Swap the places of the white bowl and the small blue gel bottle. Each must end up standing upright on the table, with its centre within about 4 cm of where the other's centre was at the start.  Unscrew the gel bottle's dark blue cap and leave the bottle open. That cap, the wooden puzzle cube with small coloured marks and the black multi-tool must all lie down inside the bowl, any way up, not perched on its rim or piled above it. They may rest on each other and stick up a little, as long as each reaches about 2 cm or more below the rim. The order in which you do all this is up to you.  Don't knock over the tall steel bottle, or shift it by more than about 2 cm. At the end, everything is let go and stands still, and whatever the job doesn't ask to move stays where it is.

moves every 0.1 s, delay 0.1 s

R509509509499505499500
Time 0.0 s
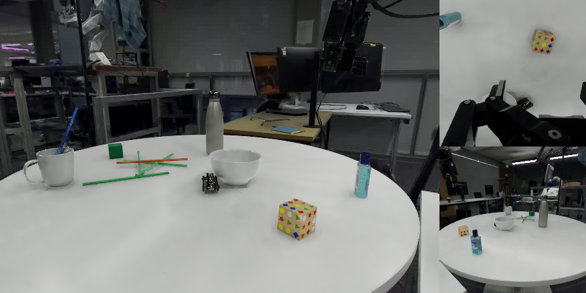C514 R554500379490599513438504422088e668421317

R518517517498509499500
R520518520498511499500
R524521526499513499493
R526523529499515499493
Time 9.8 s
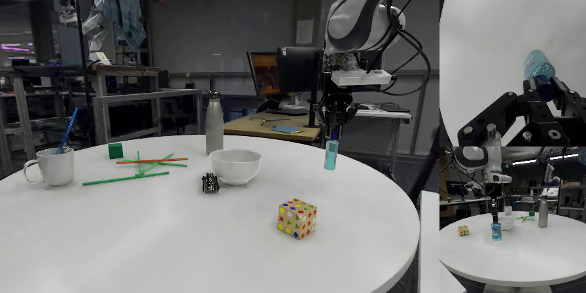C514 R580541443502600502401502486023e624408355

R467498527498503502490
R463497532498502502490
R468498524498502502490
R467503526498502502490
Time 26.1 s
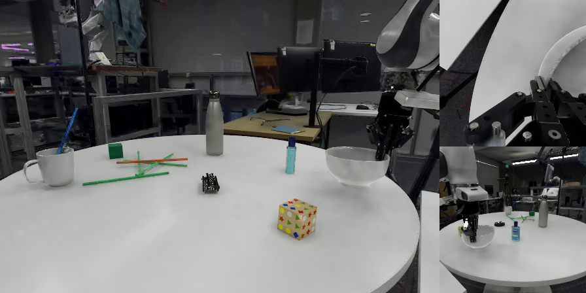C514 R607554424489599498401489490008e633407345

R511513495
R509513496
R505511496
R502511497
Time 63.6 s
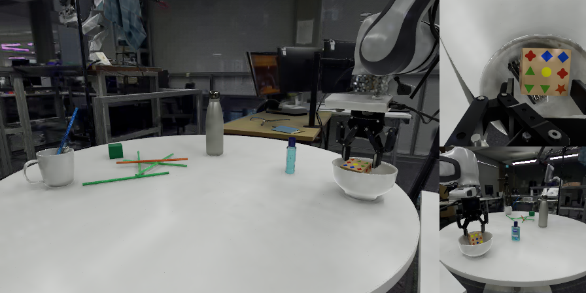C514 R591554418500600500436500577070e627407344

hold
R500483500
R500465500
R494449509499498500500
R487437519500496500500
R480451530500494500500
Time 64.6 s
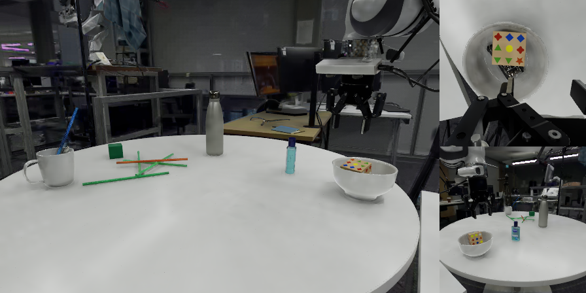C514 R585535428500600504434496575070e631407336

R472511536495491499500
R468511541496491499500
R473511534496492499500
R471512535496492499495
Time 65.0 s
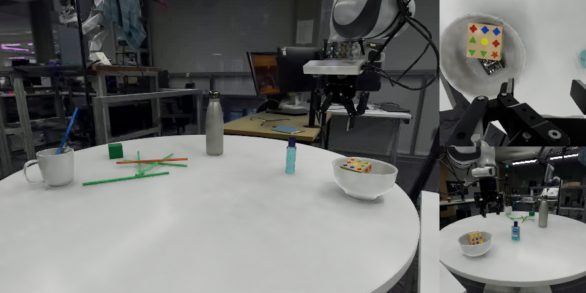C514 R579535437500600504430497571070e627407346

R469512537496491499495
R466511542496491499500
R471511533496492499500
R470512532496492499500
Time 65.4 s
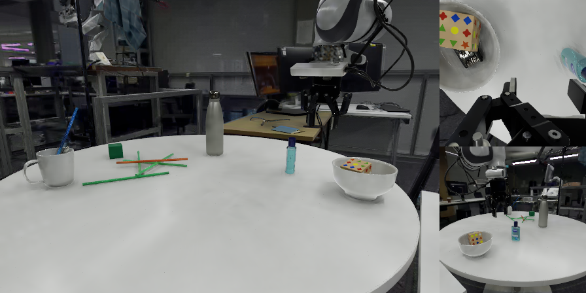C514 R573536447500600504426498567065e622408356

R471512531496492499500
R471511530496492499500
R473510527496493499500
R478510520496494499500
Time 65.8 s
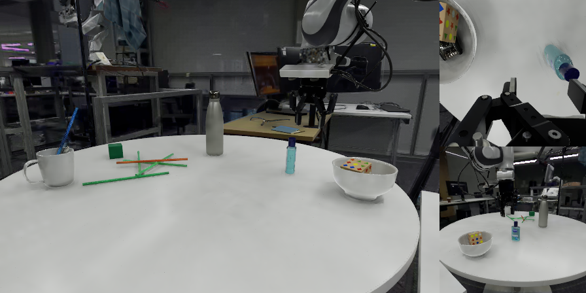C514 R568537455500600503424498564065e618410364

R480510517496494499500
R482510514497494500500
R482509513497494500500
R483509511497495500500
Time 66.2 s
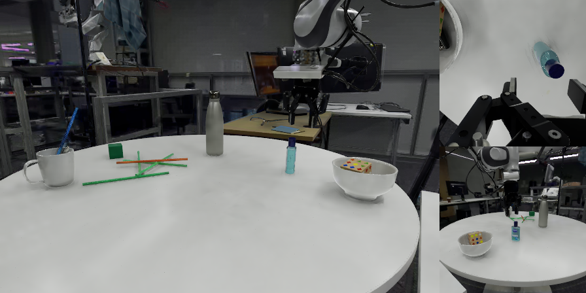C514 R565538461500600503422498562065e616412370

R484509510497495499500
R484509509497495499500
R484509509497495499500
R485509508497495499500
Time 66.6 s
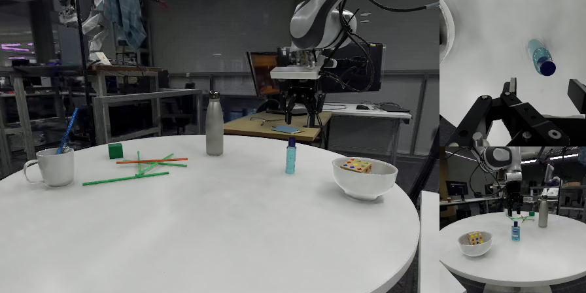C514 R563538464500600503421498561065e614413372

R487509505496496499500
R488508503496496500500
R489508501497496500500
R489508501497496500500
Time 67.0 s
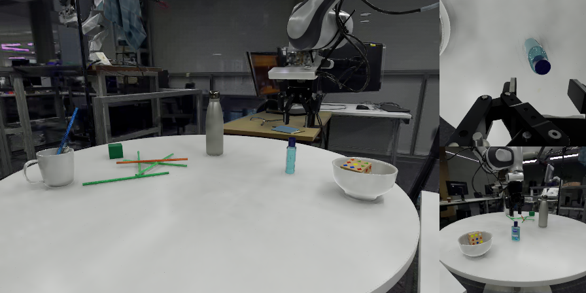C514 R562538465500600503420499560065e614414374

R490508500497497500500
R490508500497497500500
R491507500497497500500
R492505500
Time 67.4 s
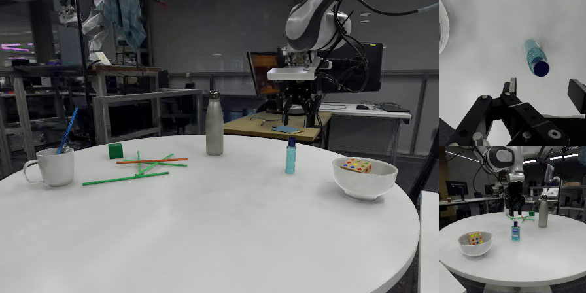C514 R561539465501600502419500559065e613415375

R495503500
R497500500
hold
R500498498
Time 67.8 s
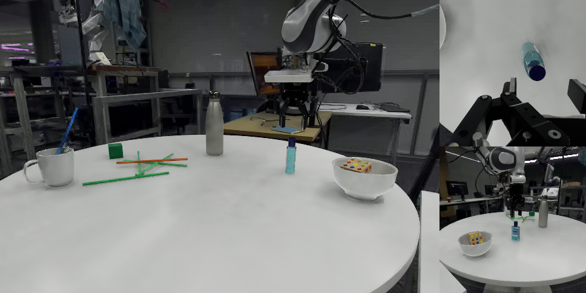C514 R559540466501600500418501557065e612416377

R501498498
R501499498
R502499498
R502499498
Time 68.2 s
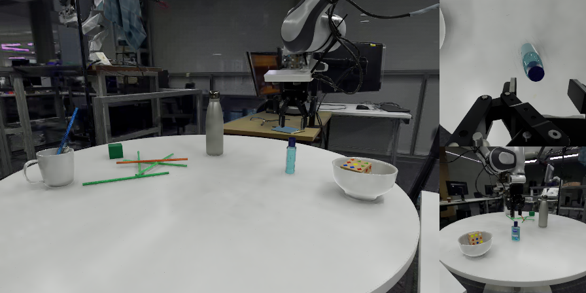C514 R559540466501600500418501557065e612416377

R502499498
R501499498
R501499498
R501499498
R501499498
R501499498
R501499498
R501499498
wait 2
R499511500
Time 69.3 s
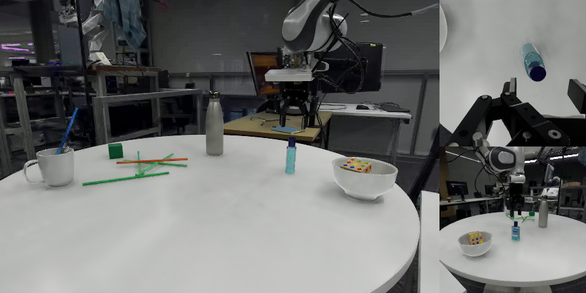C514 R559540465501600500418501557065e612415376

R498522500
R497530501
R495535503
R495533505
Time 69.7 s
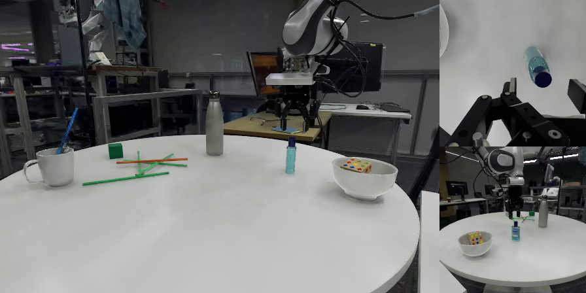C514 R560544463501600499418501557065e611416377

R495529507
R495520508
R495513508
R495509508
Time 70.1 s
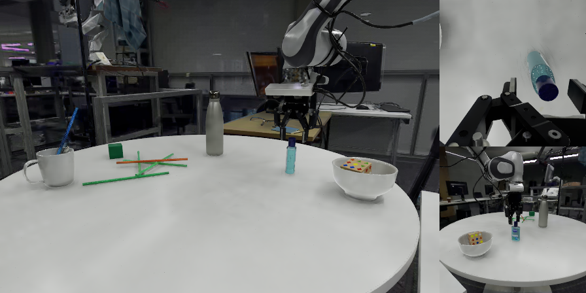C514 R559550463501600498418502557065e610418380

R495507508
R496506507501501500460
R497505506501501500460
R498503505501501500460
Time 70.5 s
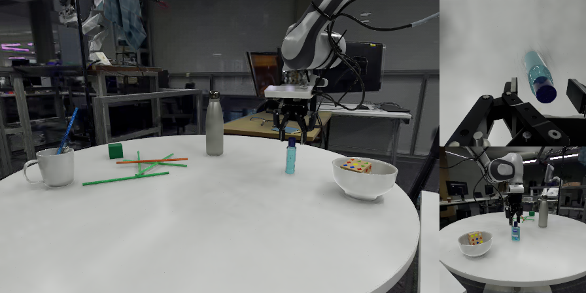C514 R559551463500600499418501557062e609418381

R499501504501501499460
R499500502500501499460
R500499501500500499465
R501499500500500499474
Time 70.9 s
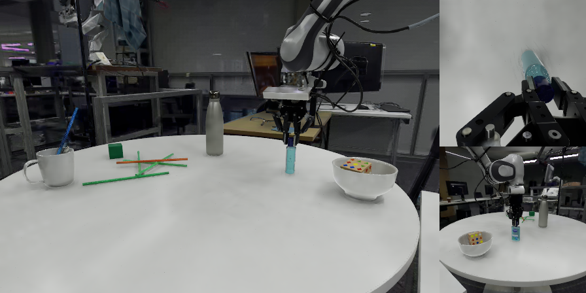C514 R558552465500600500418500558025e609419382

R502499499500500499477
R502499499500500499477
R502499499500500499477
R502499499
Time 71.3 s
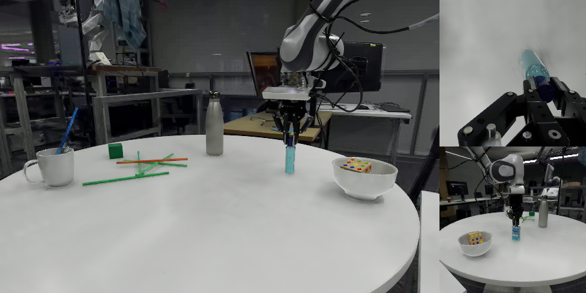C514 R558552465500600500419500558023e609419382

R502499499
R501499498
R501499498
R501485498
R501471498
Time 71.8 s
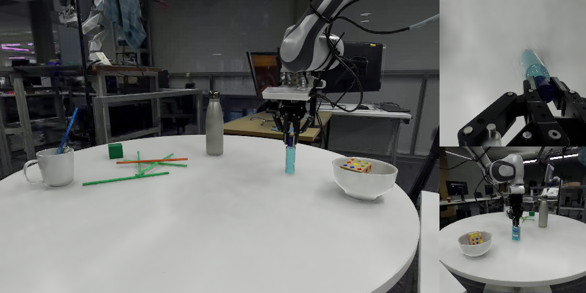C514 R558552465501600500419500558023e609419382

R501471499
R501476499
R501485497
R501493497
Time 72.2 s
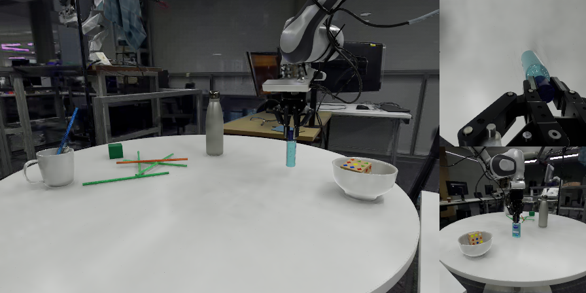C514 R558547465501600500419501558023e610418380

R500496497
R500497497
R500497497
R500497497
R501498497
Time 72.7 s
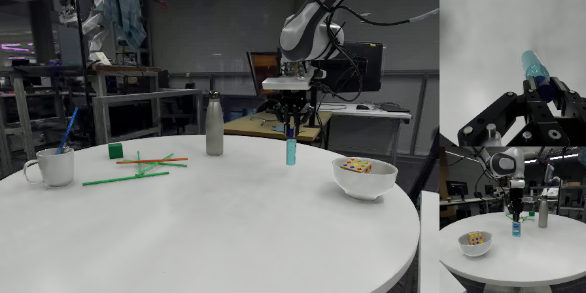C514 R558545465501600500419501558023e610417379

R501499497
R500500498
hold
hold
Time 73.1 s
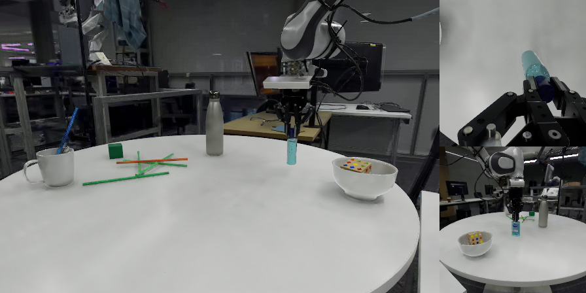C514 R558545465501600500419501558023e610417378

hold
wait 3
R485500494
R472499489
R470499488
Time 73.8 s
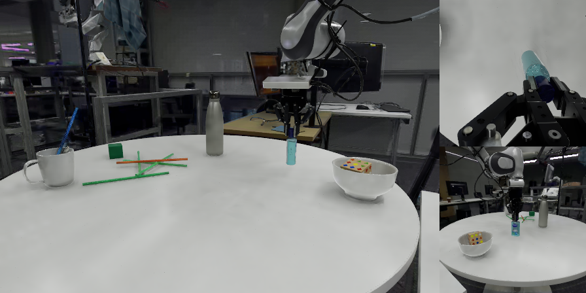C514 R558545464501600500419501558023e610417378

R463498486
R460497487
R455496486
R466498491
